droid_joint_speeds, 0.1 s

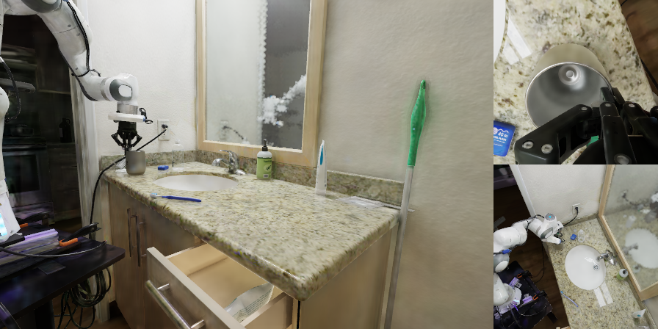R joints -3 10 14 -124 2 132 -32, 539 108 102, -5 6 -100, -63 77 7, 6. Camera -271 -842 240, 91 39 -16, 40 -92 2

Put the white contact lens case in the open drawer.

[0.00, 0.03, 0.00, -0.01, -0.01, 0.04, 0.01, 0.97]
